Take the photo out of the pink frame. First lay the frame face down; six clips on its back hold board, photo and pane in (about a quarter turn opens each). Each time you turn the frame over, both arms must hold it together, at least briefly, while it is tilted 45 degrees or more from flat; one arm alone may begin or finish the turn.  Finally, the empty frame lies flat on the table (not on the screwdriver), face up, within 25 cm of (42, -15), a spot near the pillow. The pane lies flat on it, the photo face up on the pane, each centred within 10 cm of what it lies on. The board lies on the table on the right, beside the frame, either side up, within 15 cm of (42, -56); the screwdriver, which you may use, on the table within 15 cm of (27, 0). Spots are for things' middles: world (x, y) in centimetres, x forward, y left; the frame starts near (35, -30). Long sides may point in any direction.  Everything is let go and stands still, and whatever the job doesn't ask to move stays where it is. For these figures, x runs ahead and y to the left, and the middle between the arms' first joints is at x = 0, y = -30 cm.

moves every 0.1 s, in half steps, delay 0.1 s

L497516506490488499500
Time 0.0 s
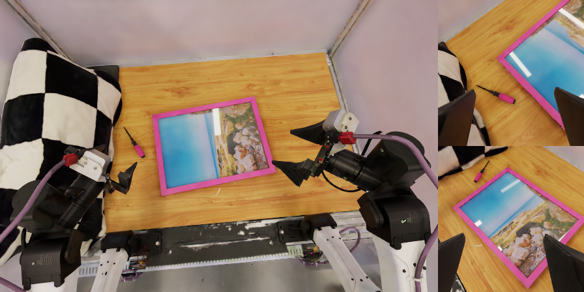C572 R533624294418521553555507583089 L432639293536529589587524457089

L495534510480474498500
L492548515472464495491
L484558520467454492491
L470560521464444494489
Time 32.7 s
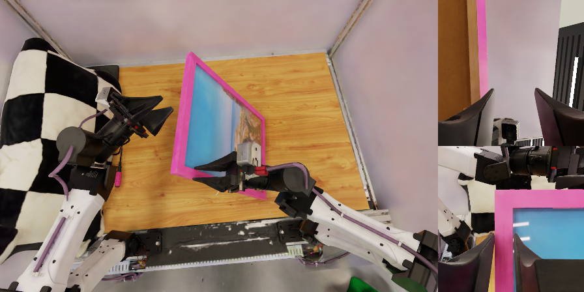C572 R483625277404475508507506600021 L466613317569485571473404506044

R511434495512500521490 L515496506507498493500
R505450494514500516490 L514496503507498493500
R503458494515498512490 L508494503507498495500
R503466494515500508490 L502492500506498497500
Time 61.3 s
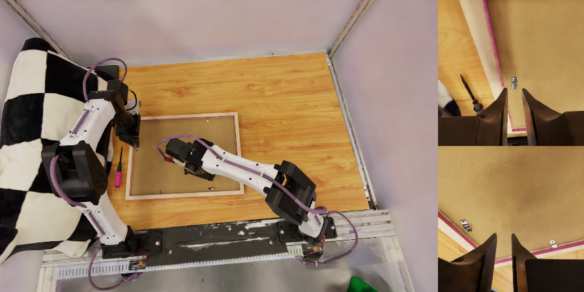C572 R489702294495600508538494592015 L414703322501600497600499501015

R516448574522546520500 L538448448502498502500
R513448568522542518500 L548456429
R511448568520540518500 L558458426508496501500
R511450568520540518500 L561464436512496501500
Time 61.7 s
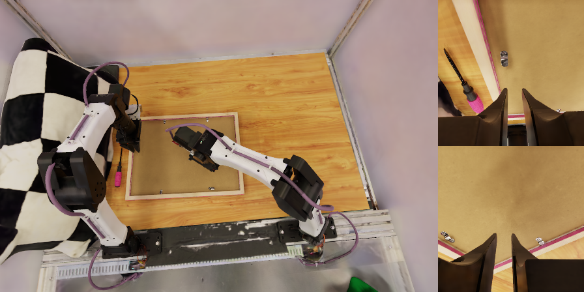C572 R492701302493599515556491582015 L419700311501600492600499502015

R509450567520540518500 L557472440514494501500
R506450573522540518500 L558476442512494501506
R504448573522540518500 L558478442512494501506
R500448574522540518500 L556478446512494501500
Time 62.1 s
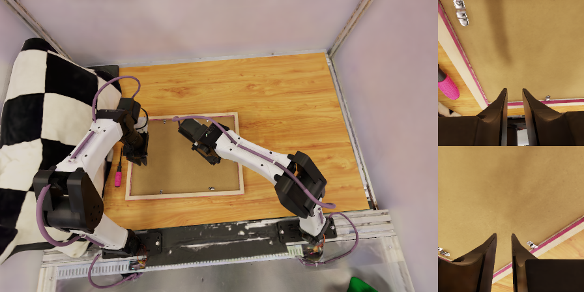C572 R493701309492597521570491571015 L427700299500600492600500503020

R496448578522540518500 L556480442512494501500
R489448583522542518500 L557480440512494501500
R485448587524542519500 L557482440512494501500
R478456592524544517500 L554502445512494501500
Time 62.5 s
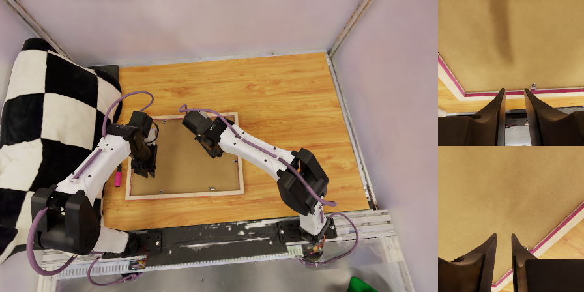C572 R492698316491596528582492557015 L436700287500600493600500502020

R480468592523544514500 L549524453510492499500
R481472586519542512500 L540534464510492499500
R480472594521546514505 L528520485510492499500
R477466604522550516505 L519500508514494499500
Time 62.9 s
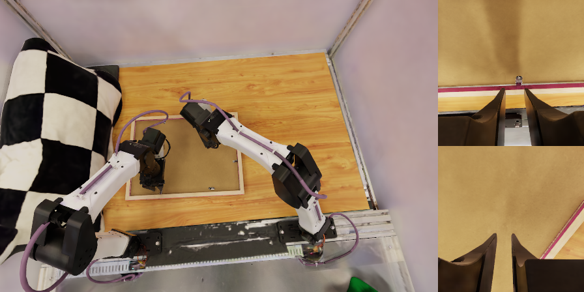C572 R489699325492594534591493541016 L441706277499600491600501504020

R476466610524554517507 L514486520514496497500
R481466605523554514500 L510484517512498499500
R493468584519546510500 L507484513510500499500
R503478567514534505500 L507482511510500499500
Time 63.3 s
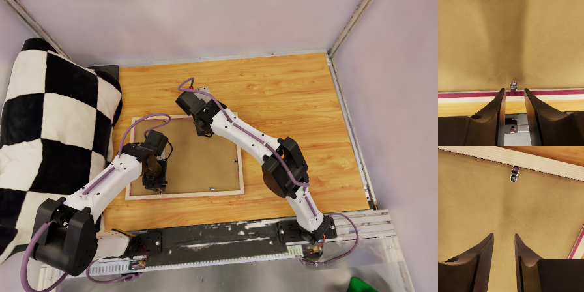C572 R483699338493590543598498520023 L442706279500600494600501506020

R512484556512524503500 L505484511508500499500
R513488552510518501500 L503488508506500501500
R515488548510514501500 L502494504
R511482547512512503500 L500496504
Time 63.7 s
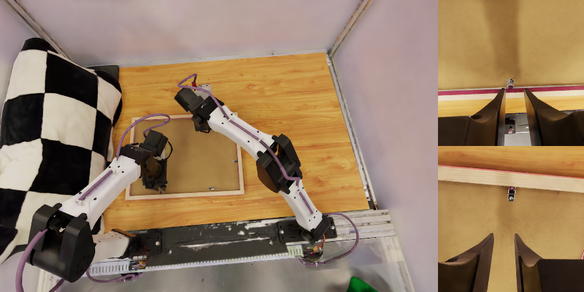C572 R482703341496590544599498512023 L443704279501600497600499506020

R509478545512510503500 L499496506
R507476547514510503500 L499498506
R505480549514510503500 L497498506
R505480549514510503500 L498500504
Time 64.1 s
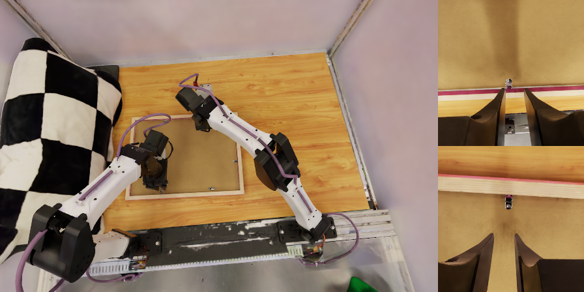C572 R483705342498590543599498510023 L443704280501600498600499506020

R505472547514510503500
R505464545514508503500
R506460543514508503500
R508460539514506503500
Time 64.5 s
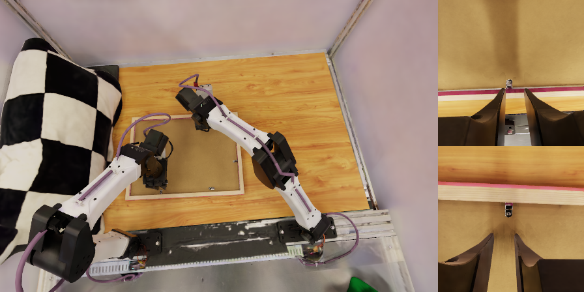C572 R482706344498590544600498509023 L443704280500600499600500506020

R508462535512506503500
R511464533512506501500
R509464533512506503500
R508472523508504501500
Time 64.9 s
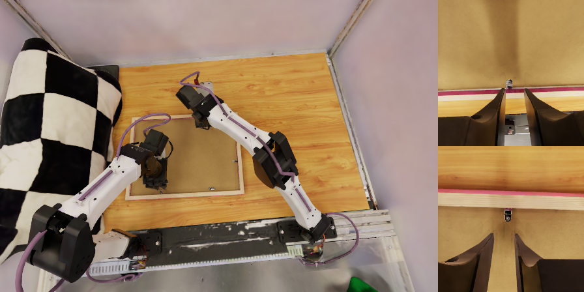C572 R483704347498588547600499507023 L443704280500600499600500506020

R503486508
R498490500
R498496496
R503502492
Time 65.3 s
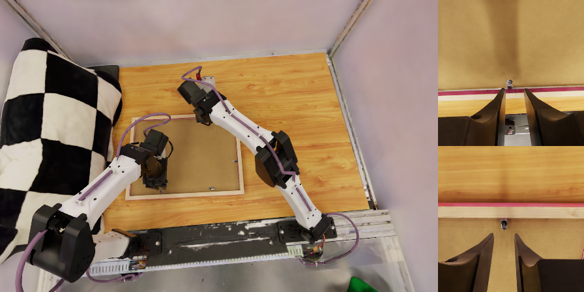C572 R484702350498587549600499505023 L443704280500600499600500506020

R503502494
R501502494
R500502496
hold
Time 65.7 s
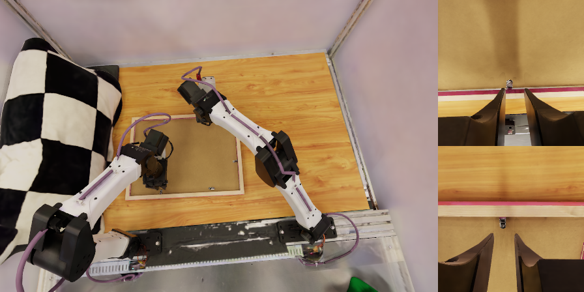C572 R484702349499587549600499505023 L443704280500600498600500506020

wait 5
L496504496
L491510491
L489516491
L489522487500502500500
L490526485
L493528487
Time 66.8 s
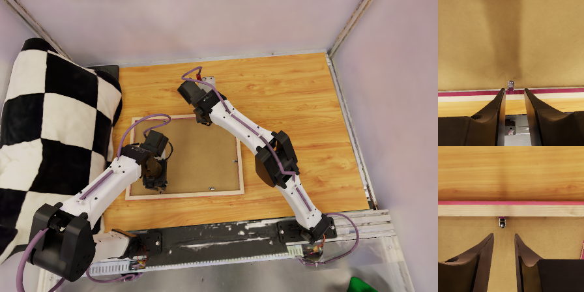C572 R484702349499587549600499505023 L442706279500600497600500506020

R498506502 L495530491
R497512506 L497532494
R495518508500502500500 L497526494
R495526510 L495520493
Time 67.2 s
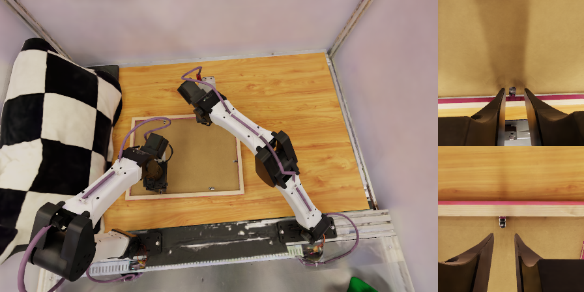C572 R484702349499587549600499505023 L442708279500600498600500506020

R495532512 L495514493500504500492
R494536515 L497514494500504500492
R494534517 L495514493500504500488
R494534517 L493514493500502502493
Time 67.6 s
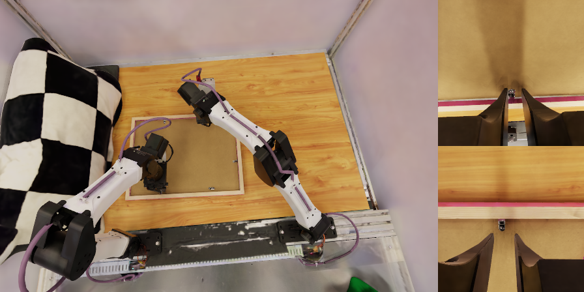C572 R484705349499588548600498505023 L442708279501600498600500505012

R496526518502502502495 L495514491500502500488
R499522514502502502495 L499514492498500500493
R499522510 L499514492498500500494
R499520510 L499514492498500500494
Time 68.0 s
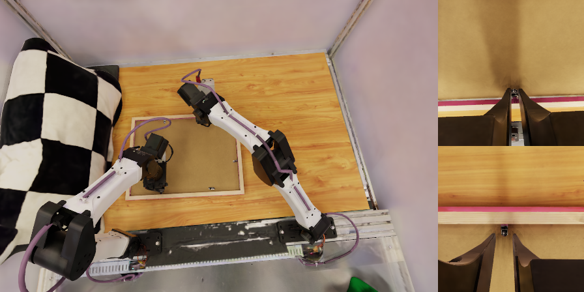C572 R483706350499587549600499505018 L442708279500600498600500505007

R499520508 L499514492
R501520506 L499514492
R502520504500500500494 L499514492
R502516502500500500494 L499514492
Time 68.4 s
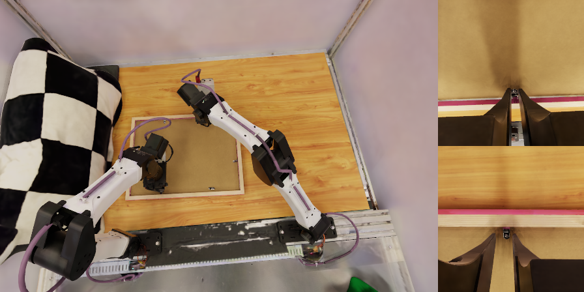C572 R483707351498587549600499505017 L442708279500600498600500505007

R504510502 L499514492
R502510500 L499514492
R502510500 L499514492
R502510500 L499514492
R502510500498500500494 L499514492
R502510498498500500494 L499514492
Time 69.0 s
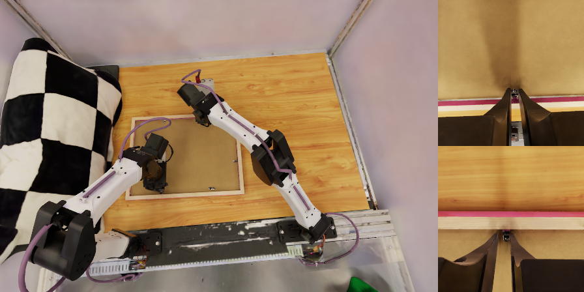C572 R483707351499587549600499505011 L442708279500600498600500505007

R500510500 L499514492
R498510498 L499514492
R496510498 L499514492
R498510498 L499514492
R496510498500500502493 L499514492
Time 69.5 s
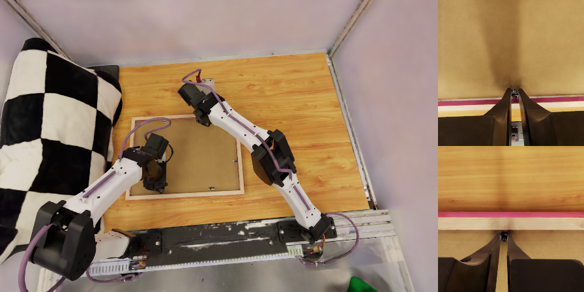C572 R483707351499587549600498505007 L442708279500600498600500505007

R498510498500500502493 L499514492
R496510498500500502494 L499514492
R498510498 L499514492
R496510498 L499514492
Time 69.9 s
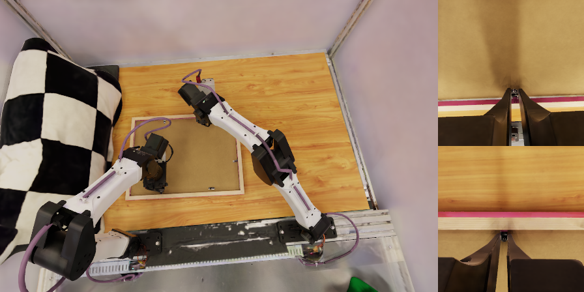C572 R483707351499587549600499505007 L442708279500600498600500505007

R496510496498484500494 L501514492498518500494
R494510495498470500494 L505514490498534500494
R493510493498456500494 L505514490498580500494
R493510489498448500494 L503514490498620500494
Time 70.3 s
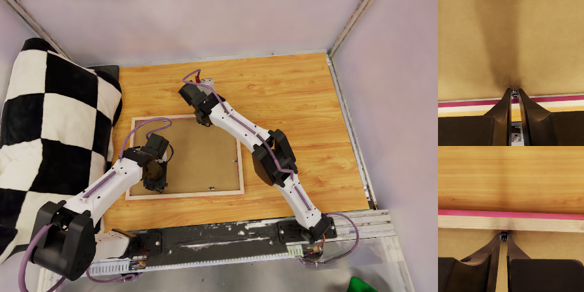C572 R483707351495587549599499513007 L442708279500600499600500494007

R493510487498444500494 L501514492498652500494
R493510487498440500494 L499514492496666502494
R495510485496440500494 L497514488496640502494
R496510483496438500494 L497514486496614502494
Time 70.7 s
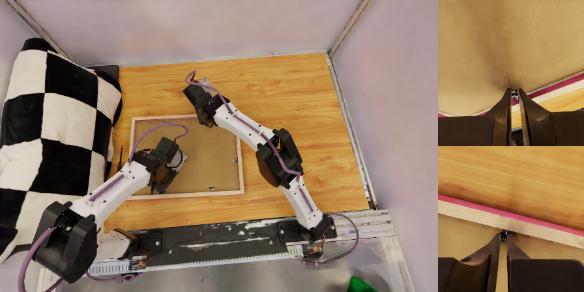C572 R483707351482586547593499537007 L443708278499600499573500431007

R496510483496438498494 L493514487498620502494
R496510481494438497494 L493514489498638502494
R496510481494438497494 L491514491498612502494
R498510482494438497494 L490514495498574502494
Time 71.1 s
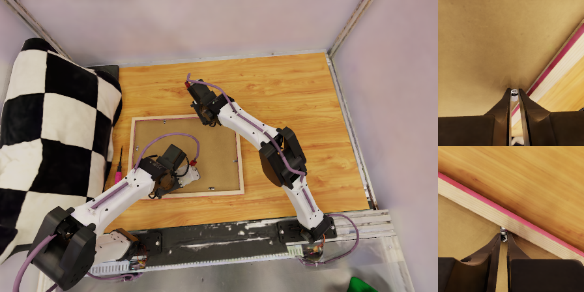C572 R482707351471587541580499559007 L444708277499600500525500403007

R498510482496438498494 L490514497498538502494
R498510482496438498494 L490514497498520502494
R498510480496438498494 L492516495498514502494
R498510480494436497494 L492516495498510502494
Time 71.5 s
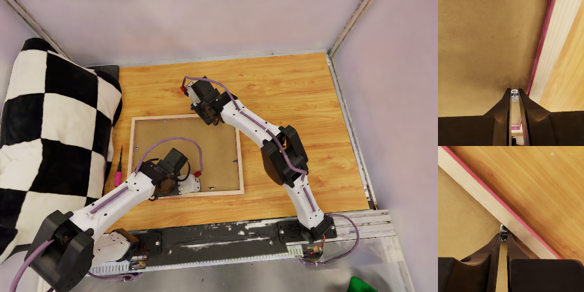C572 R481707350461586532562499578007 L443708277499600499511499401007

R498510480494436497494 L492514495500508500494
R500510480494436495494 L492514495500506500494
R500512478494438495494 L492514495500506500494
R500510478494438495494 L492514495
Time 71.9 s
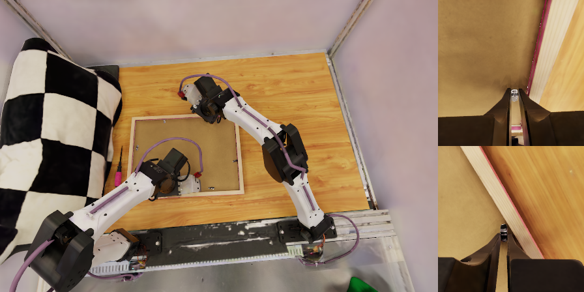C572 R481707350454586521539499592007 L443708277499600499510499401007

R502510480494452495494 L492514495
R502510480494468495494 L492514495
R502510482494480497494 L492514495
R504510484494488495494 L492514495
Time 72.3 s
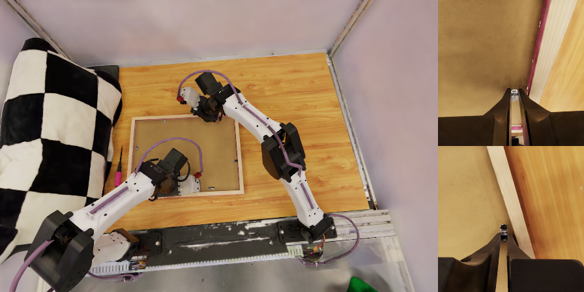C572 R481707349451586513524499597007 L443708277499600499510499400007

R505510486494492495494 L492514495
R505510486492494495494 L492514495
R505510486494496495494 L492514495
R507510487494498497494 L492514495
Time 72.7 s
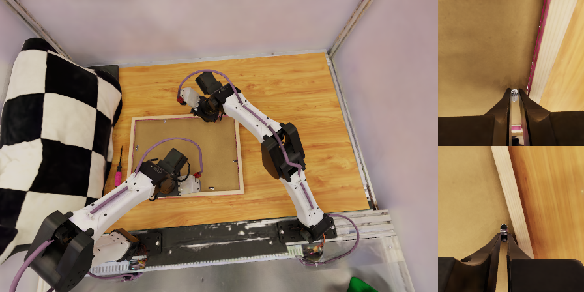C572 R481707349451586511520499598007 L443708277499600499509499400007

R505510488494500497494 L492514495
R507510489494500497494 L492514495
R507510489494500497494 L492514495
R507510489494500497494 L492514495
R505510488494500497494 L492514495
R505510488494500497494 L492514495
R505510490494500497494 L492514495
R505508492 L492514495
R505508490 L492514495
R505508490 L496506496500504502514
R505508490 L500498498500504502508
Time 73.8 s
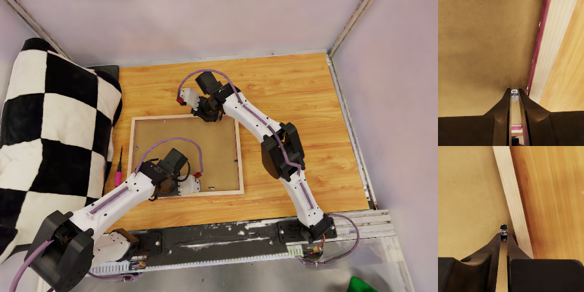C572 R481707349451586511520499598007 L443708277499600499509499400007

R505508492 L500494498500504500506
R505508492 L501490492
R505508492 L499478494
R505508492 L501466494
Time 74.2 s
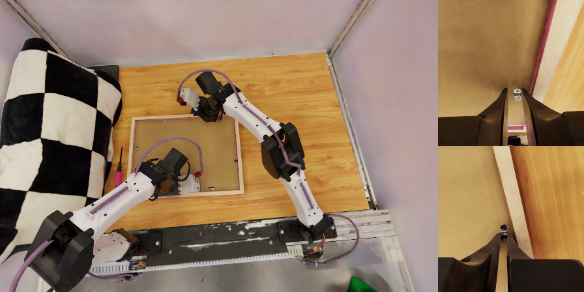C572 R481707349451586511519499598007 L443708278498600500509500400014

R502502496496502498514 L499446494
R502498500496502498508 L502430498
R504494498496502498507 L490440515502486496500
R507490509 L477458532500472496500
